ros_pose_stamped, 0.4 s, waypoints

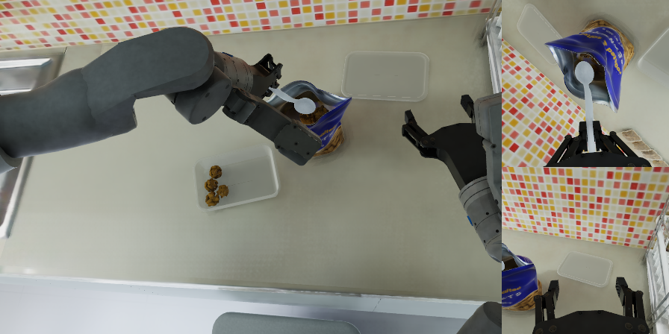R 469 -328 215, 93 25 -27, 26 -96 3, 72. L 506 -86 240, 49 -15 -86, -58 67 -45, 8. Camera 147 -205 778, 38 23 -90, 9 -97 -21
right_pose: {position: {x: 0.4692, y: -0.3281, z: 0.2145}, orientation: {x: -0.787, y: -0.113, z: -0.602, w: 0.071}}
right_gripper: {position: 0.0724}
left_pose: {position: {x: 0.5055, y: -0.0865, z: 0.2402}, orientation: {x: -0.367, y: 0.891, z: -0.170, w: 0.206}}
left_gripper: {position: 0.0084}

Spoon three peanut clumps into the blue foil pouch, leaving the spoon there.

left_pose: {position: {x: 0.5017, y: -0.1080, z: 0.2348}, orientation: {x: -0.188, y: 0.928, z: -0.108, w: 0.303}}
left_gripper: {position: 0.0000}
